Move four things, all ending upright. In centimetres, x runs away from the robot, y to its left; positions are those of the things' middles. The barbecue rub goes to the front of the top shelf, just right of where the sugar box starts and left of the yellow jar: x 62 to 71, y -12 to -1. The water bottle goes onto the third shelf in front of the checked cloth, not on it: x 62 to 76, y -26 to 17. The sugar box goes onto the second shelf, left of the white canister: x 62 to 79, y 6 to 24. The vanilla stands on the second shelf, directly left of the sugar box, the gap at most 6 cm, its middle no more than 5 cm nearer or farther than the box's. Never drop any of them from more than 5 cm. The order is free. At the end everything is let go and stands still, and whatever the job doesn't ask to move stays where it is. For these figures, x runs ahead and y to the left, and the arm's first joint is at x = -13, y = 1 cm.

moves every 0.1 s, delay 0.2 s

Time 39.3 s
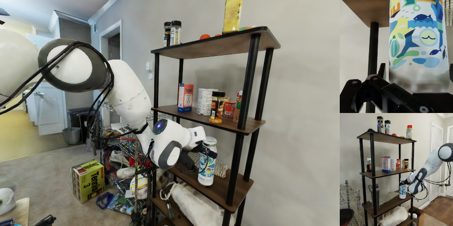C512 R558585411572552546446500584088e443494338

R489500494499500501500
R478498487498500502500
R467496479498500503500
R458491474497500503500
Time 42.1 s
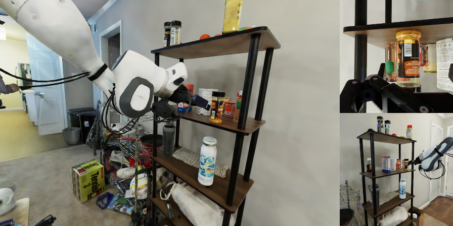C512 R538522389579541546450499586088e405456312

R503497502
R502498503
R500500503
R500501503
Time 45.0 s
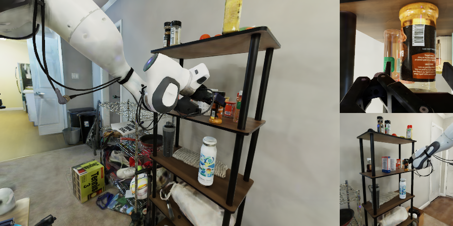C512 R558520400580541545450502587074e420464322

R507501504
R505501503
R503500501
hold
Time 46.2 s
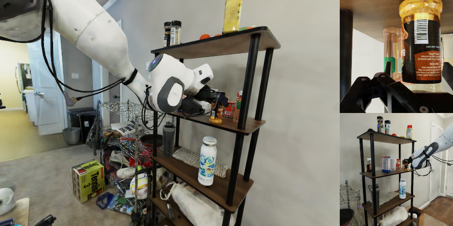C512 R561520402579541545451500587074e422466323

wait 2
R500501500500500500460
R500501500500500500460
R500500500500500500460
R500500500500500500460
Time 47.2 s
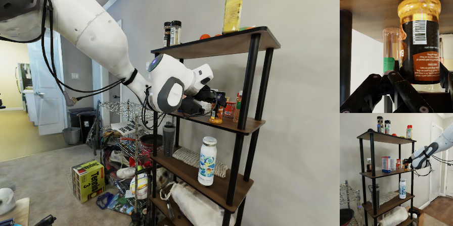C512 R561520402579541545450500587053e422466323

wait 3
R499491500
R498482499
R498482499
R497483499
R496486498
R496489498
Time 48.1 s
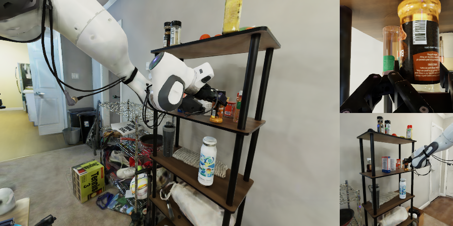C512 R561519402579541545450500587053e422466322

R496491498
R496491498
R496492498
R497494498
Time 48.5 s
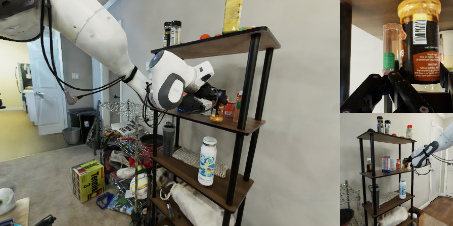C512 R561518402579541545450500587053e422465322

R497497498
R497501498
R498503498
R498504499
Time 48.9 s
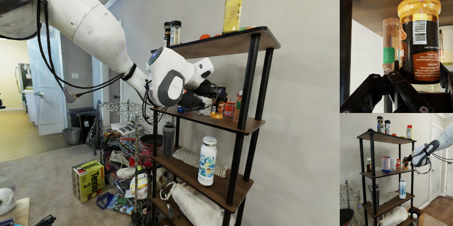C512 R561515402579540545450500587053e421465322

R498503499
hold
hold
hold
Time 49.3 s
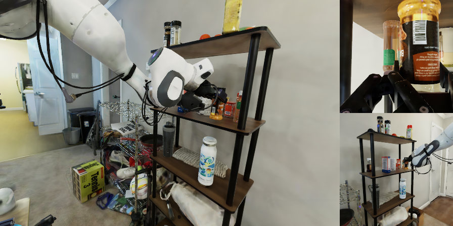C512 R561516402579541545451500587053e421464321

hold
hold
hold
hold
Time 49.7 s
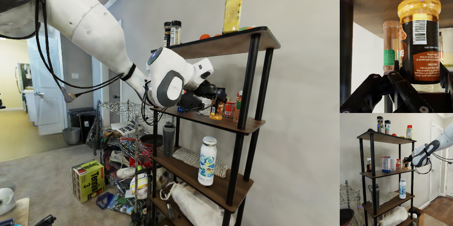C512 R560516401579541545451500587053e420464321

hold
R488499493
R476498486
R464496480
R456494475501499500490
R452493472
R463494477
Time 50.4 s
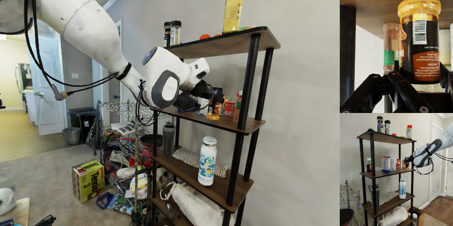C512 R555516399579541546450499587053e417462319

R461481478
R458466480
R463447488500499499490
R468435494499498500490
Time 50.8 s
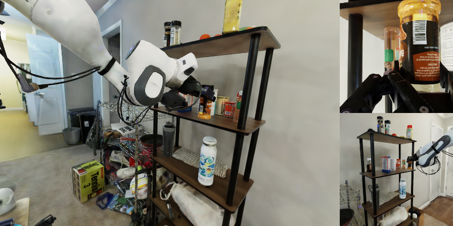C512 R544513393579540547450499586053e407457313

R476428499498498501490
R483426503498498501490
R489424506498498501490
R494424509498497501490
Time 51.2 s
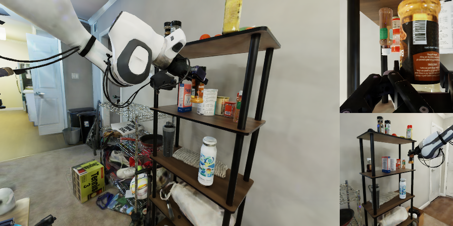C512 R534494392578539548448498586053e395453305

R496424512498497501490
R497423514498496500490
R498423514499496500490
R499423515499496500490
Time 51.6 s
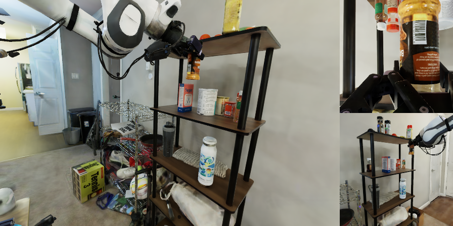C512 R529472393577540549447499585053e387452300

R499423515499496501490
R500423516499496501490
R503423520499496501490
R507423524499495501490
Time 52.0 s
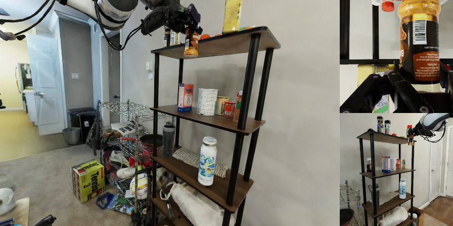C512 R526450395577539551445499584053e386452299

R522443533499496500490
R537463541499496500490
R548481547499496500490
R553495548499496500490
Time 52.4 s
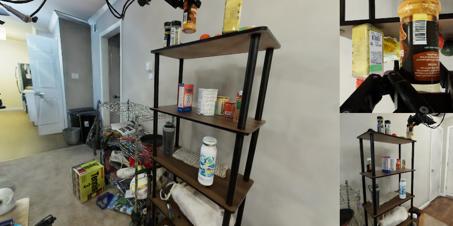C512 R524429398576540552444499583053e389452302

R551499545499497500490
R545500538499497500490
R538499532499497499490
R531497526499497499490
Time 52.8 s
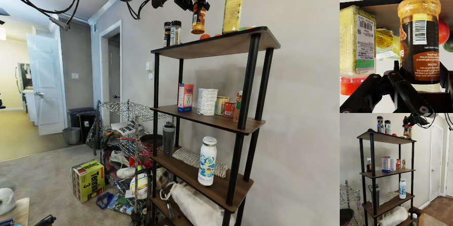C512 R535428407575540552443498582053e401455311

R523500521499497499490
R518503517499497499490
R514506514499497500490
R512507512
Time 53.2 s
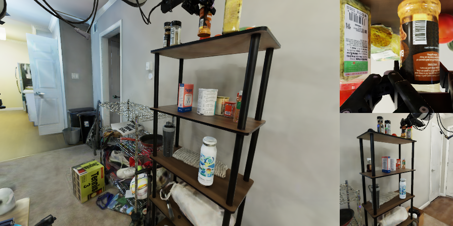C512 R542429413575540552443498582053e409458318

R511507511
R511508510
R511507510499497499490
R510505509499497499490
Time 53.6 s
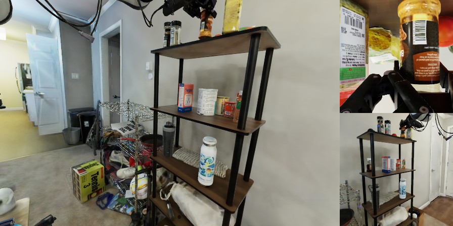C512 R543431414575541552443498582053e410459319

R509503509500497498490
R508501509500497498490
R508501508500497498490
R508500508500497498490
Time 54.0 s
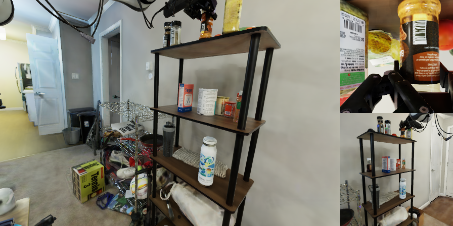C512 R544432414575542552443498582053e411459319

R508500508500497498490
R508500508
R507499506
R504498505
R501498503
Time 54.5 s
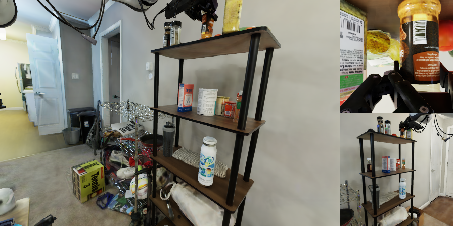C512 R545433415574541554442499581053e412460320

R499498501
R498499500
R498500500
R498501500
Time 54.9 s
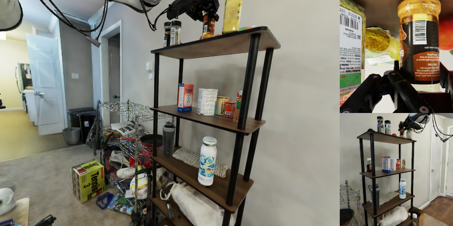C512 R547432417574540554441500581053e413461321

R498501499
R498501499
R499501499
R499501499
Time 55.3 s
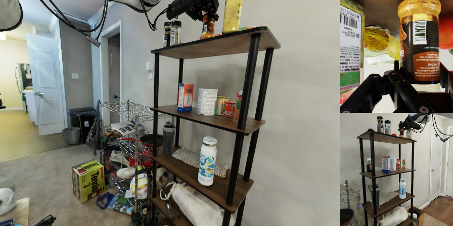C512 R546432417574540554441500581053e413461321

R499501499
R499501499
R499501499500501501519
R499501499500501501519
R499501499500501501519
R499502499500501501513
R499503499500501501505
